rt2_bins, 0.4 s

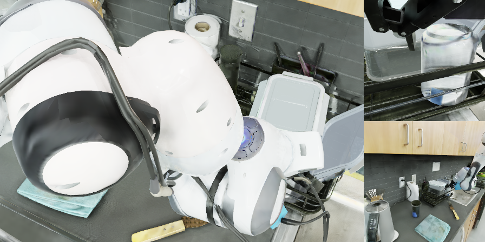R 548 -415 126, 54 -25 -80, -42 -91 0, 88. Camera -51 -419 918, 60 27 -76, 41 -91 0

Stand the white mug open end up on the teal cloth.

0 128 128 128 128 128 128 5
